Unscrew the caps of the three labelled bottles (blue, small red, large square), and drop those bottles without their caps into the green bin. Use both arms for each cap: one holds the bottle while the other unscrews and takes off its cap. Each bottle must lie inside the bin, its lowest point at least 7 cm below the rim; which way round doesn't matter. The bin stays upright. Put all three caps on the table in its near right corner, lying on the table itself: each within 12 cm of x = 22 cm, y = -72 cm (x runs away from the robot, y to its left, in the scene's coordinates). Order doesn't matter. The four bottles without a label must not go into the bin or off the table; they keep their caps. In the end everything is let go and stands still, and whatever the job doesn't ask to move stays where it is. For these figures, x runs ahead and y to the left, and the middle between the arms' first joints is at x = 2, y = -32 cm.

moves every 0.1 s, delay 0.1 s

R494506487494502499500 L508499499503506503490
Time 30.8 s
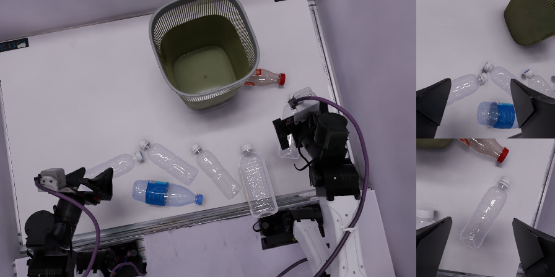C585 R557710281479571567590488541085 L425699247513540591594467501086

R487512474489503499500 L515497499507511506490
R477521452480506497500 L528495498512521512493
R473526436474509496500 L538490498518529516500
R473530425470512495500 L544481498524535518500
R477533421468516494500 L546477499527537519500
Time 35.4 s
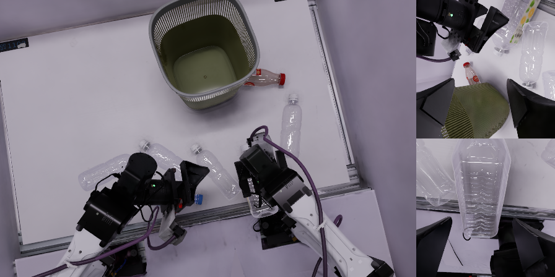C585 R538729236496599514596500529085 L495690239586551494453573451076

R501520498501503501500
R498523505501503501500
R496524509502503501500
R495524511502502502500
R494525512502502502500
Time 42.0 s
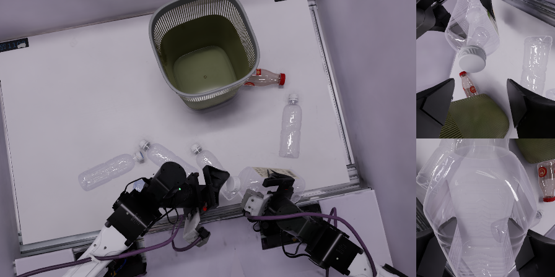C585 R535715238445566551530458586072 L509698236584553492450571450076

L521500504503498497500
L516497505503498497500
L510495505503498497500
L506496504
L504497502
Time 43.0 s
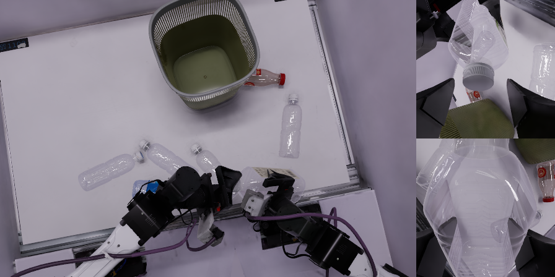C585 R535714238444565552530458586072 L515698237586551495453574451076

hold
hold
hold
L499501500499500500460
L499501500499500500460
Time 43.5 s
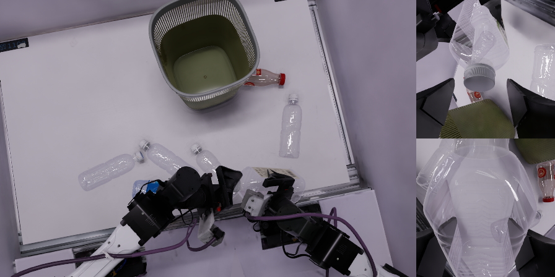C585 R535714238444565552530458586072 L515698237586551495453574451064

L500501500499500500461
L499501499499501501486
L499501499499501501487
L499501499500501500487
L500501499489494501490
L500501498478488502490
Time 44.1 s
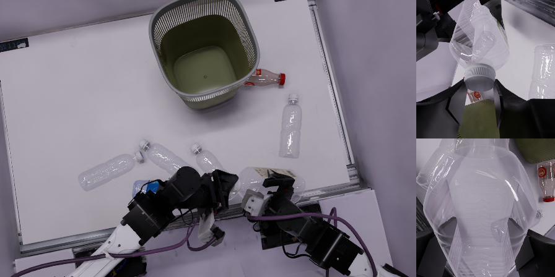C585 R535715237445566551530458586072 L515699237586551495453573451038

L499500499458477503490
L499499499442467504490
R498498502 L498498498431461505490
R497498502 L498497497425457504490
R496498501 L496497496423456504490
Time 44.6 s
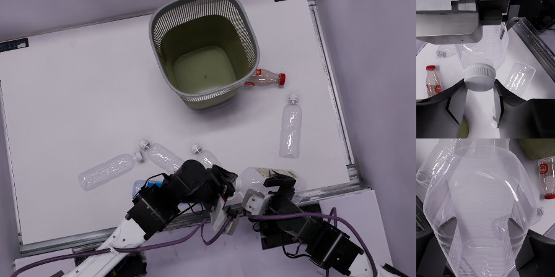C585 R536715237446566552531458585072 L516699237585552495477528407038

R496498501 L496496496422455504490
R496498501 L495495496421455505490
R497498501 L494495496421455505490
R497499501 L491493497421455505490
R498499501 L490493498421455505490
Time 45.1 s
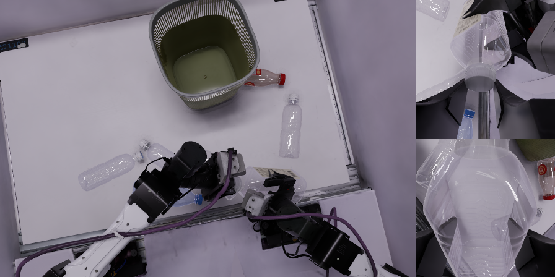C585 R536715237446566552530458585072 L515698236586551495528444422038

R497499500 L489492499423457505490
L489494499425458505490
R502503499 L489496499436465505490
R503503500 L488495501446470504490
R504502500 L489495501465479503490
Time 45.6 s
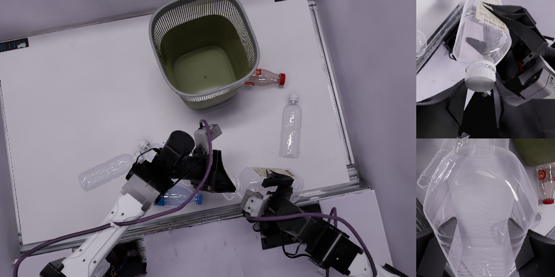C585 R534714237443565551529458586072 L513696236586551493551414506038

R503502499 L491496501480487502490
R503501500 L491495501491492502490
R502500500 L493493500497496501490
R502500501 L494493499
L494493499
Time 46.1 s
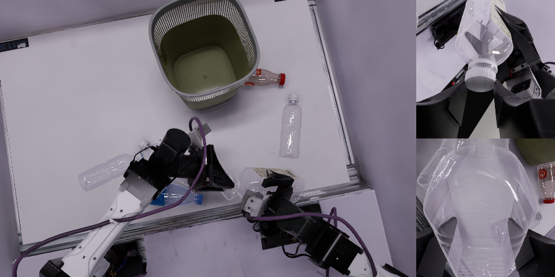C585 R535714237444565551529458586072 L512697237585551492551419527038

R502500500 L494493499
L495493499
L497494500
R502501501 L499498500
R502501500
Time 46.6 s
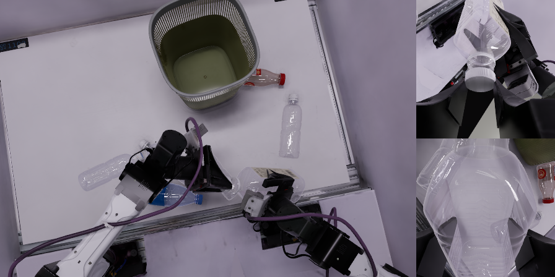C585 R535714237444565551529457586072 L511695236586551494551418527038

L500502501
L500502501
L500502500
L501502501
L501502500
hold
L501502501
hold
R498486507499500505490 L492496501
R495472515499499510490 L483491502
R490448526499498518490 L479489502501501500490
R480433530500491524490 L479485499502502499490
R469424532501485529490 L494489495511509498490
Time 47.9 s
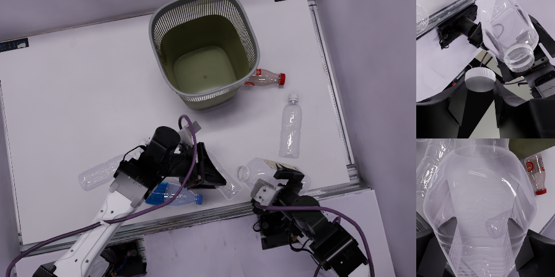C585 R539702246444559558547464581072 L505697239584554496553420529038

R463420532503482532490 L507493492519516497490
R461417530504480534490 L519502493529522497490
R463414530505481534490 L527511496535526498490
R467411530504484535490 L534524498538528500490
R471411531504487536490 L536530503541528500490
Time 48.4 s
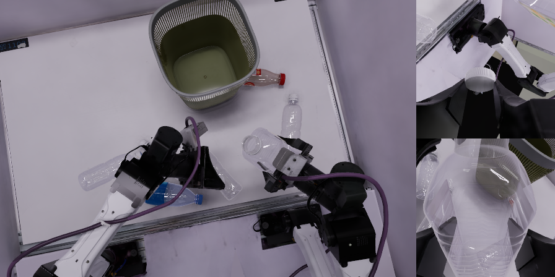C585 R531673262423533555551481584072 L509700236583556492556417494038

R472414532503488535490 L535530508543527500490
R475416533503489534490 L535526510545527499490
R475425539503490530490 L536524512546528498490
R476434545504491526490 L537524512546528498490
R476453555504492520490 L538526512546528498490
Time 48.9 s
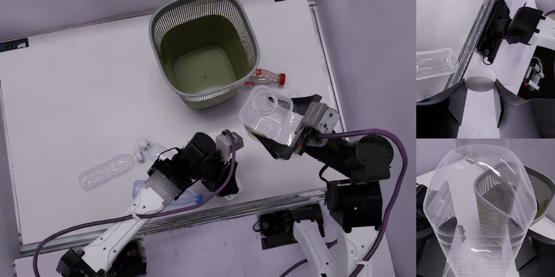C585 R522647280413502550550501587072 L519713235578562491546434441038

R475465560505493516490 L538526512546528498490
R472479565507493511490 L540525513545527497490
R470490569508493508490 L542524514544527497490
R472499570508494505490 L548524514540524496490
R474504570508496504490 L554524514537521496490
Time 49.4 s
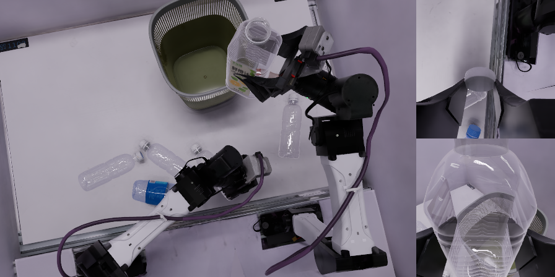C585 R514643305411490544544507590072 L528726236574567494523466409038

R478514556508497503490 L564525513530517496490
R482520543508498503490 L571526512525513496490
R488530524507498502490 L579526512517508495490
R492534512507499502490 L582528509512504496490
R495532504505499501490 L575527507507501496490
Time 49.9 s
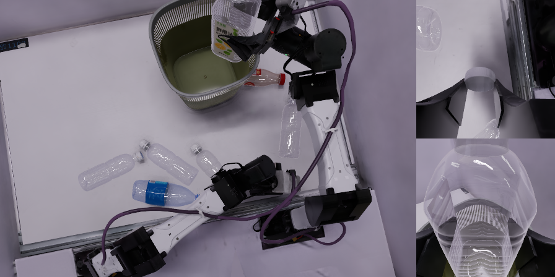C585 R507654326410486541541504591072 L553742239573568498502495400038

R495531501503499501490 L565527504504500497490
R496518500503499501490 L543526499
R496512500 L528522498
R496510500 L514517496
R496511500 L510509496
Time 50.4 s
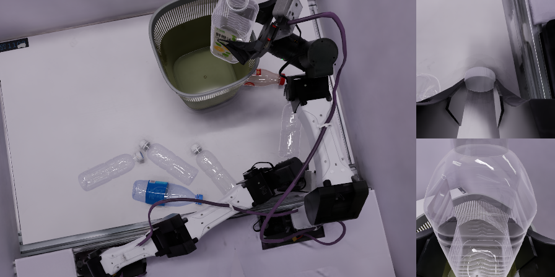C585 R507658326410483540540501591072 L571753240574567500500499400038

R495513501 L508502497
R496514501 L508499497
R496513501 L507501496
R497510501 L507501496
R499505501 L507501496
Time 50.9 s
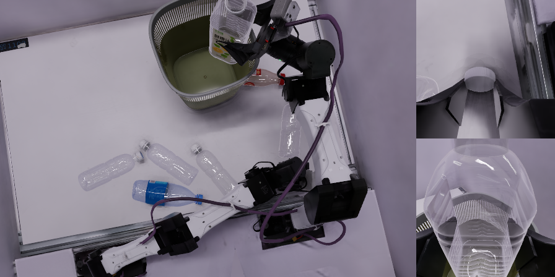C585 R506662326410484540540502592072 L571753241574567500500500400038

L506502496
L505502497
L503501496
L503500497
L502500497
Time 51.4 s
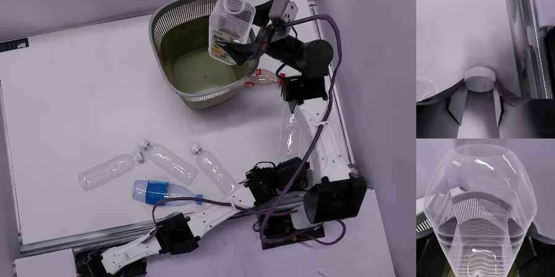C585 R506662326410484539540502592072 L572754240575567501502498400038

L502499499
hold
hold
hold
hold
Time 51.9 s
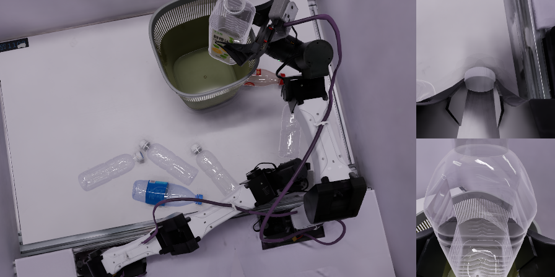C585 R506662326410484539540502592072 L572754240575567501502498400038

R500499500500500500514 L501500500501500500514
R500499500500500500514 L500500500501500500514
R500499500500500500512 L500500500501500500512
hold
hold
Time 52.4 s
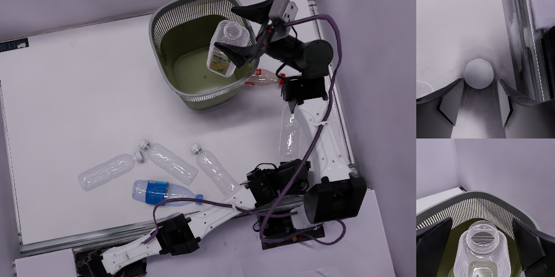C585 R506662326410484539540502592085 L573754239575567500502498400051

L499499502
hold
hold
hold
R515496493 L496492501
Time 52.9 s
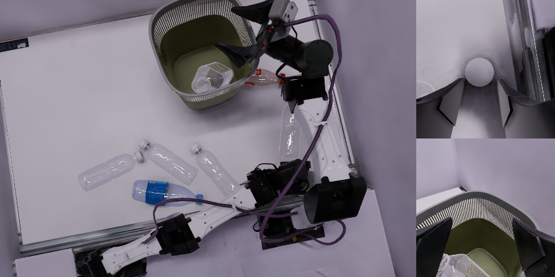C585 R506662326410484539540502592085 L573754240575567501503499400051

R529494486 L492485501
R540492472495500501491 L478470500
R547488459491499502491 L464455498
R531484446481497505493 L446442497
R511487438473495507500 L440429503501501497500
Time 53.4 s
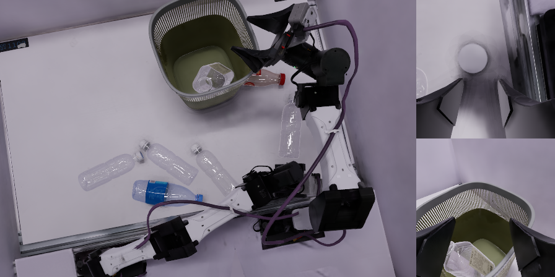C585 R519661320412485544543511590076 L563752236570571499503496400051

R494499436462494509500 L436427507502502496500
R487512439454494510500 L436431506503503497500
R484521442448495510500 L431448499503505502534
R484526444445496510500 L425467490501506508534
R485531444444499509500 L418485483499507515524
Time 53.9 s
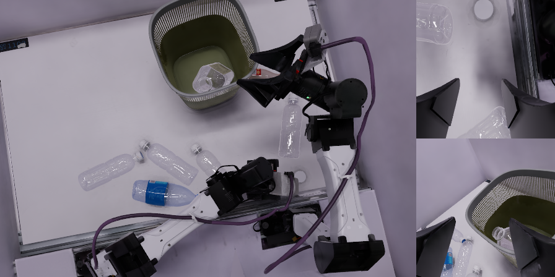C585 R516658297410495544535552578076 L538731239570572503504501400084

R486534443444501508500 L412495481499507519500
R486538442445503506500 L408499480498508521500
R487541442446504504500 L405501479499507523500
R487548442446506502500 L404501481500507523500
R487553441445508501500 L402501481500507524500
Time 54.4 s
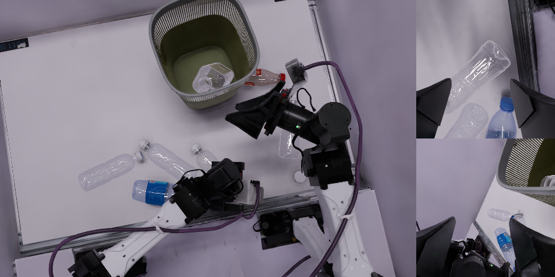C585 R510667276411514543531588535076 L508731233552585499497501400085

R488558441445509499500 L402502481500507525500
R489560441446510498500 L401502480499507525500
R490559444448510497500 L404503480499506525500
R491558446450510496500 L406503479499506524500
R494546459459509497500 L425501482498505520500
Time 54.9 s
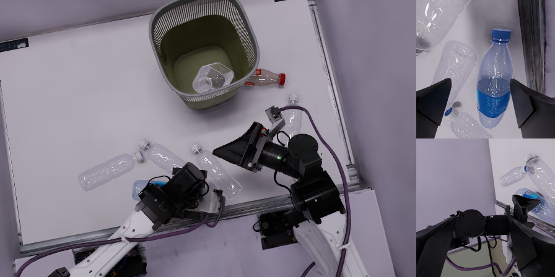C585 R504686253415540533534591478076 L476732229530596499492502400085

R497535470468508497500 L442500484498505516500
R500522485480507498500 L464499487497504511500
R500513492487504499500 L475500488496503508500
R501509495492502499500 L482499489496502506500
R501508496494500500500 L484498490496501505500
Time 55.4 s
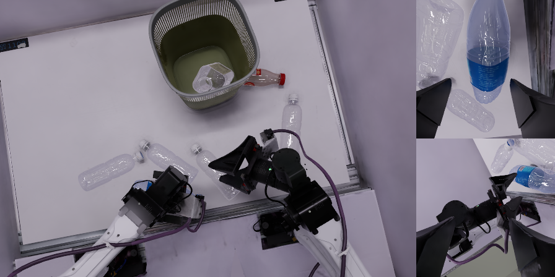C585 R504693247418549529533583455076 L465732227520598500488502401085

R501507495495499500500 L486498490496500504500
R500507495496499500500 L486498490496500504500
R500506495497499500500 L488498490496500503500
R500503496 L491498492497500503500
R500501496 L494499494
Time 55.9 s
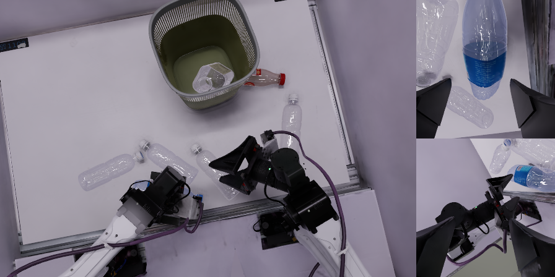C585 R504696246419551529533581451076 L463731226517599498487500401085

R499499497 L497500497
R499499497
R499499498
L501501501
L502501501
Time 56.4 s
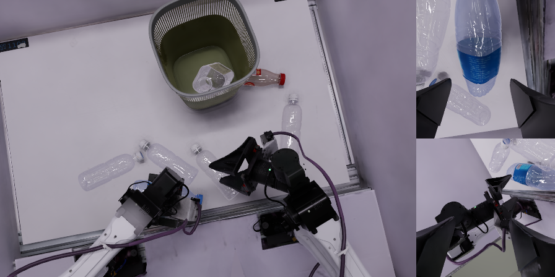C585 R504695246418550528533581451076 L462731225516599496487498401085

L502501501
L502501501
L502501501
L501501501
L503504501
L505508501
L508516502
L511524502
L512532503
L513538502
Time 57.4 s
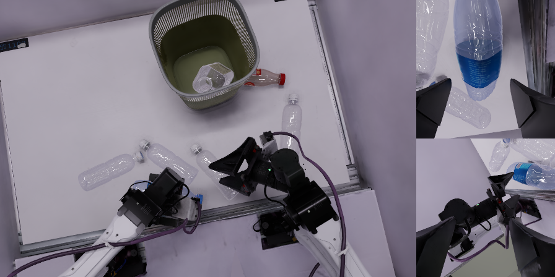C585 R504695245418550527533581451076 L462736225515599496487497401085

L514538503
L514536504
L514528505502499498500
L513521505502499498500
L511512505
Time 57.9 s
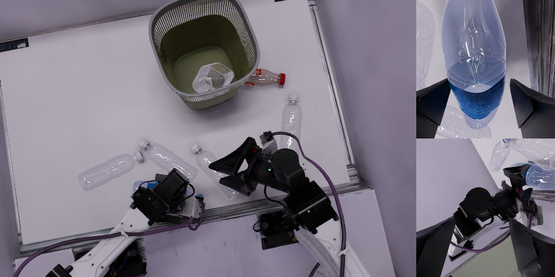C585 R504695245418550527533581451076 L464748224514599495487497401085

L509508504
L506506502
L505506500
L504506499
L503506499
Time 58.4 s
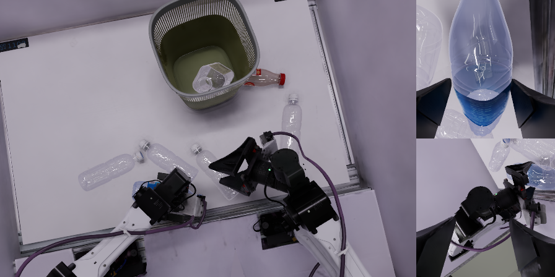C585 R504695245418550527533581451076 L465749225516599497487499401085

L503505499
L501503499
hold
hold
hold
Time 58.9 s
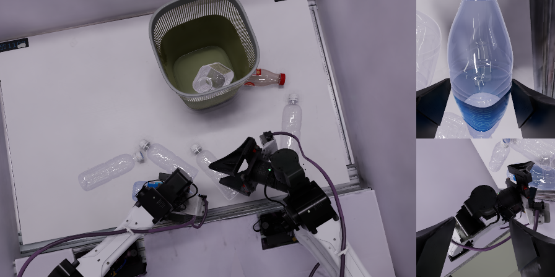C585 R504695245418550527533581451076 L466750225515599496488498401085

L500500500500501499467
L500500500500501499467
L500499500500501500477
L500499500500501500486
L500499500500500499486
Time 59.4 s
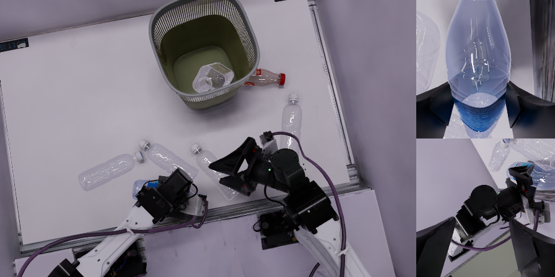C585 R504695245418550527533581451076 L466750225515599496488498401066

L500499500500500500486
L500488500
L501477500
L501459504501501497490
L503442509502501495490
L507434521504503488490
L507434528504504482490
L507443541504506475490
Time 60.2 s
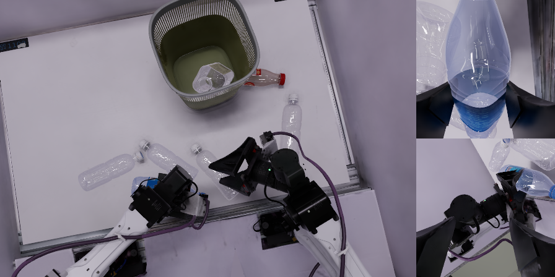C585 R504695245418550527533581451076 L468735231523597500487503401066

L510450549505509469490
L516454553506511465490
L522456555508513463490
L524466543507513469490
L524474532506511474490
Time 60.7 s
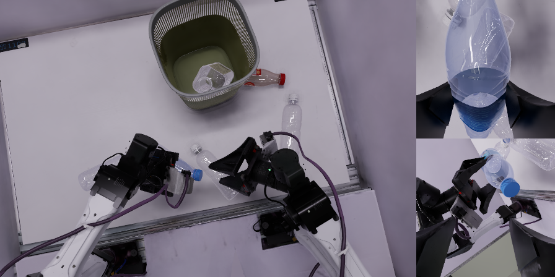C585 R504695245418550527533581451076 L468721250554584504486513402066

L520480517505509482490
L517481511504507487490
L513483509504505491490
L510485509503503492490
L508487508503502494490
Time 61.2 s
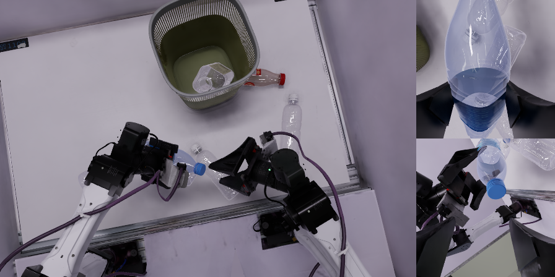C585 R504695245418550527533581451076 L471719253562578502482517403066

L507488508502502494490
L506490507502501495490
L504493505502501496490
L502497501
L501499500
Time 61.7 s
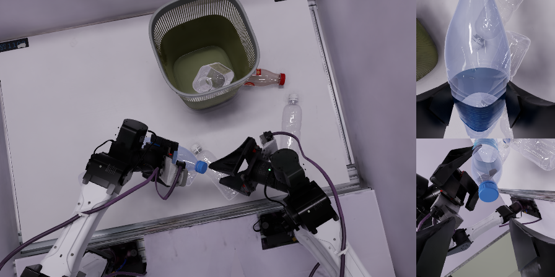C585 R504695245418550527533581451076 L473717255566575502481520404066

hold
hold
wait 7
R496504500
R492508500
R486514502
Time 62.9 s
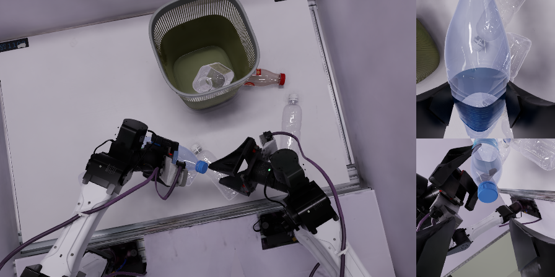C585 R503695245417550527534581453076 L474716255567574502481520404066

R482519505499502498500
R479519509499503498500
R479517512500504499500
R484512513500504500500
R489508512501504501500
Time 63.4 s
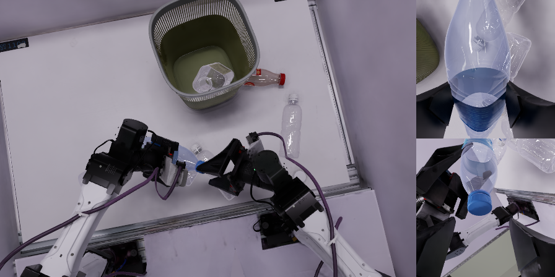C585 R495703245418552524537579452076 L473717255567574502481520404066

R494502509501504501500
R497501507501503501500
R499503505
R500504504
R501505503
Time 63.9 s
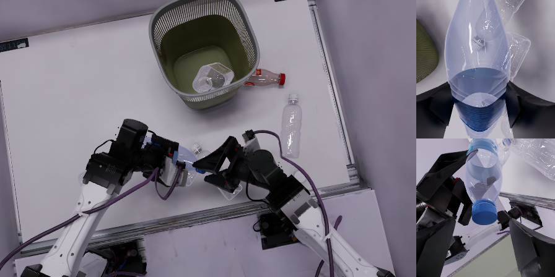C585 R493702246418550527534581453076 L473717255567574502481520404066

R501505503
R501505502
R500503502
hold
hold
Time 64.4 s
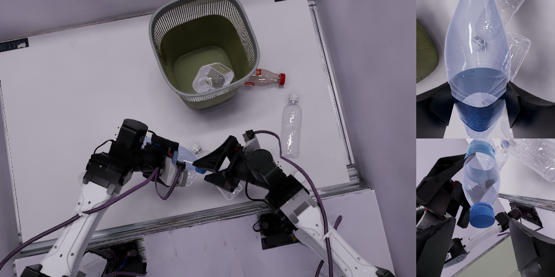C585 R493703247419551527534580451076 L473717255567574502481520404066

hold
hold
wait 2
R500500500500500500460
R500500500500500500460
R500500500500500500460
